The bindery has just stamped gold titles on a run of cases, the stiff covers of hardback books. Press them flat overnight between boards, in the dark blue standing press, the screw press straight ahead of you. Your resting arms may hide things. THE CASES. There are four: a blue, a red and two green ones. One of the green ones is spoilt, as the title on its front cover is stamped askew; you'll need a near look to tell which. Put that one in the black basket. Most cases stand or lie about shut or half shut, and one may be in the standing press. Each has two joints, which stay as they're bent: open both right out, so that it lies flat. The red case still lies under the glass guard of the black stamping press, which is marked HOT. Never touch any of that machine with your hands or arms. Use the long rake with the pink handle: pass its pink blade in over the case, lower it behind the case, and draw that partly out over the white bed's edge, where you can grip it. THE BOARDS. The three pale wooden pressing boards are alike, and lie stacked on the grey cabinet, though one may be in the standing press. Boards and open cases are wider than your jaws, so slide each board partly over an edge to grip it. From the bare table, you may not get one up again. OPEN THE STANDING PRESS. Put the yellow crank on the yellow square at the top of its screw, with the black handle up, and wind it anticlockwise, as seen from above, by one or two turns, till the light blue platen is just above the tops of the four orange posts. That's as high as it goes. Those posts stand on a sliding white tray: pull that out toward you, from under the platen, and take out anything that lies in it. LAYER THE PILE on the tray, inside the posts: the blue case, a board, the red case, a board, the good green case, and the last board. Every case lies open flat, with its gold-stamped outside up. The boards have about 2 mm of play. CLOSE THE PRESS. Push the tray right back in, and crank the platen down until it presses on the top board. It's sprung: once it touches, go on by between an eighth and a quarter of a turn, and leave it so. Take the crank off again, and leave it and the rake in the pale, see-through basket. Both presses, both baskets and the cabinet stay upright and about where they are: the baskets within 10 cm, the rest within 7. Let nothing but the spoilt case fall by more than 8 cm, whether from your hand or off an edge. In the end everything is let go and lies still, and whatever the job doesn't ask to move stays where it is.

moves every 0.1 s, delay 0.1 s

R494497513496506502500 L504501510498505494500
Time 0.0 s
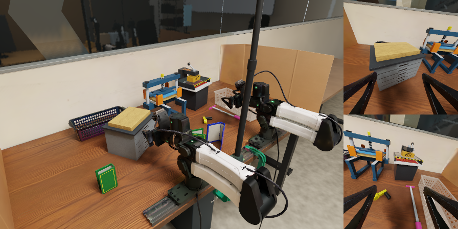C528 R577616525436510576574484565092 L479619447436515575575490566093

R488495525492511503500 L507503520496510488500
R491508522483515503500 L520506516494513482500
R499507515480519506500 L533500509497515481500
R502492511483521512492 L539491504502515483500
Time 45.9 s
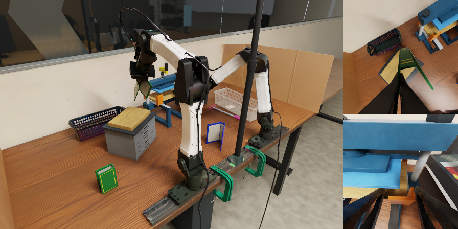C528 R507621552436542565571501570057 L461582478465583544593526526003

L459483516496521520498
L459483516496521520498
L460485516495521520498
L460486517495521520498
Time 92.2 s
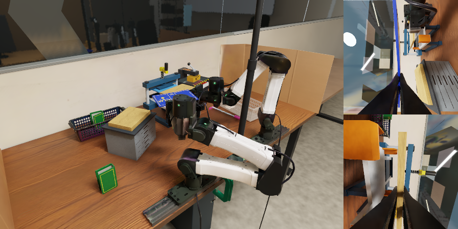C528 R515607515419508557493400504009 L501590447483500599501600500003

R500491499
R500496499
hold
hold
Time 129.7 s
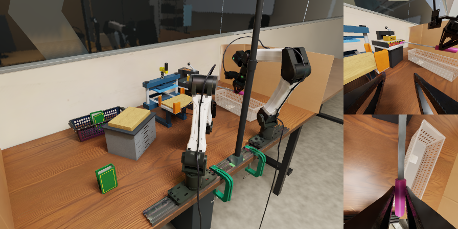C528 R595619542495592539560472575020 L545623512513503599599499487058

L503500502
L502498501
L502497500
L502497500
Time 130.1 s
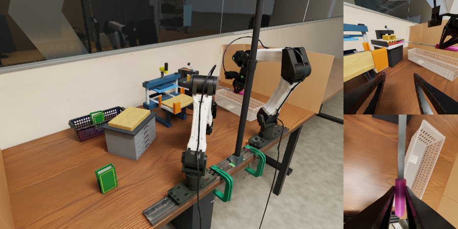C528 R595619542495592539560472575020 L546624512513503599599499487058

L502497500
L502498500
hold
hold
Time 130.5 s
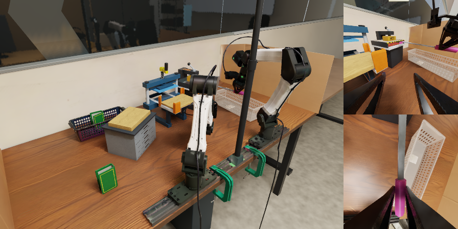C528 R595619542495592539560472575020 L546624512513502599599499487058

hold
hold
R497500503499500499490
R495500505499500498490
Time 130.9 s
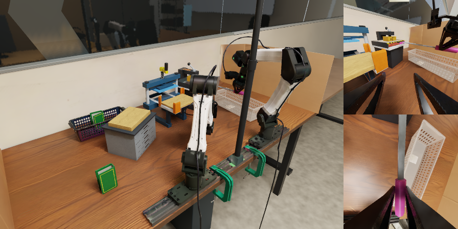C528 R595618542495592539560472575020 L546623512512501599599499488058

R493500506498500497490
R495504505497501496490
R497506505497502495490
R498506504496503495490
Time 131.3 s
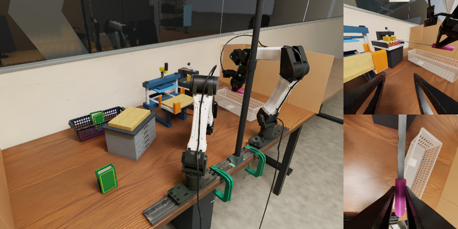C528 R592617544494591540558470576020 L546623512512501599599499488058

R499506503496503495490
R501506502497503496490
R503506500498502497490
R504506499498502497490
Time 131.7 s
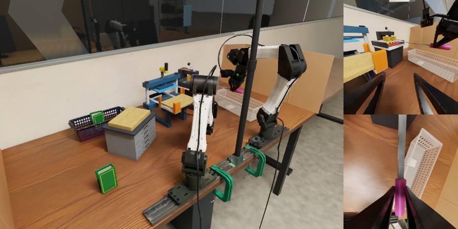C528 R591617546497592539559470575020 L546623512512501599599499488058

R503506499497501497490
R503506499497501498490
R502505499498501498490
R502503500
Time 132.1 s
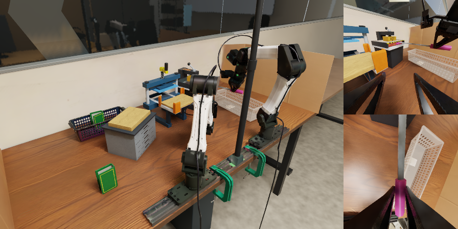C528 R591618546498593538559470575020 L546623512512501599599499488058

R502502500
R501502499
hold
hold
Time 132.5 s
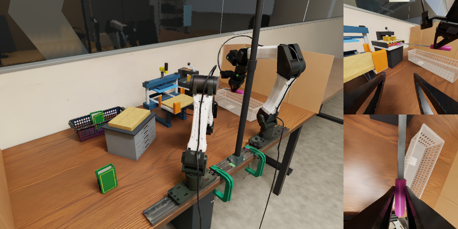C528 R592618546500593537559470575020 L546623512512501599599499488058

hold
R497500503
R494500506501500501490
R492499507
R491497508
R490497510502500502490
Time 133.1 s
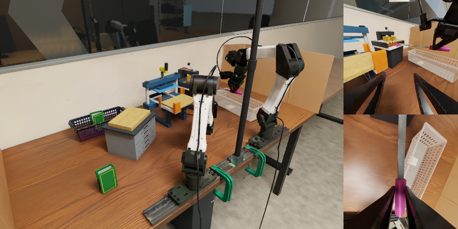C528 R591619546500593536559471576020 L546623512512501599599499488058

R492497508
R492497508
R491497508501500502490
R492497508
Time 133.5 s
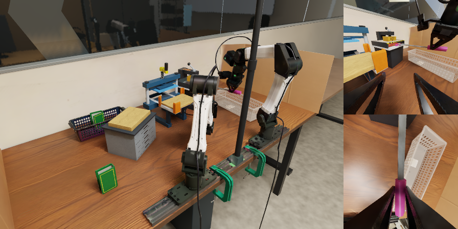C528 R589619548500593536559471575020 L546623512512501599599499488058

R494497505
R496497504
R496497503
R496497503
R496497503
R496497503
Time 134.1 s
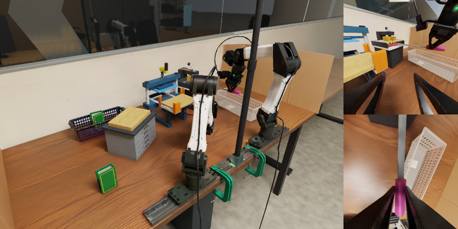C528 R588619549500593536559471575020 L546623512512501599599499488058

R497498502
R498499501
hold
hold
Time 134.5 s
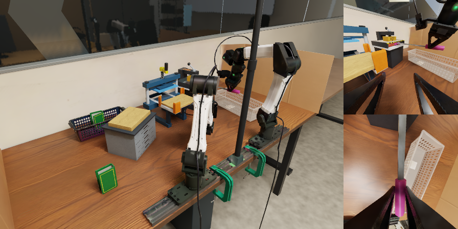C528 R588619549499593537559471575020 L546623512512501599599499488058

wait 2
R497500502
R493500504499500500490
R490500508
R490500511500501499490
R487500513499501498490
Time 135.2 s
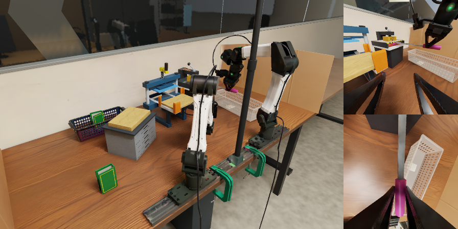C528 R585618552498593537559471575020 L546623512512501599599499488058

R483500514
R482501514
R483502513499501498490
R483501514499502498490
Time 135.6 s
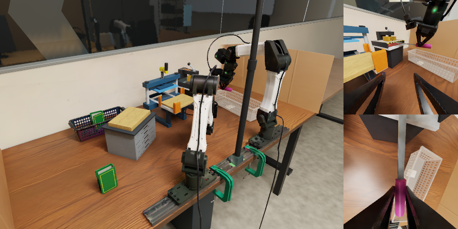C528 R577618557497593536559472576020 L546623512512501599599499488058

R482501515499502498490
R482501514
R485502512499501498490
R490502509
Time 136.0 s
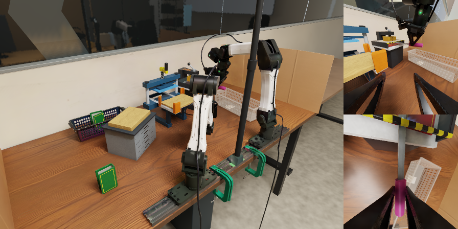C528 R569618563497593536559473576020 L546623512512501599599499488058

R493501508
R495501506
R495501506500501499490
R497502504
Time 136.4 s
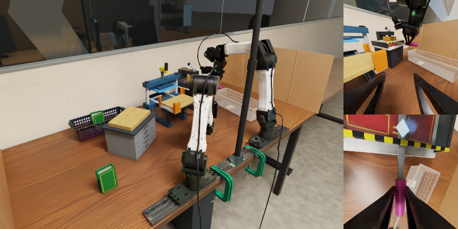C528 R565618566496593536559473576020 L546623512512501599599499488058

R498501504
R497501504
R497501504
R498501503
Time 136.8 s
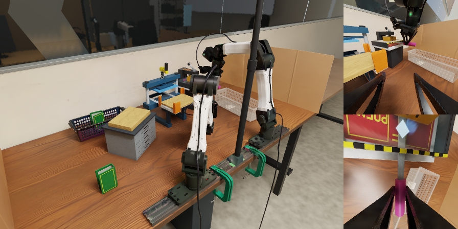C528 R563618568496593536559473576020 L546623512512501599599499488058

hold
R503501500
R504501499
R504501499
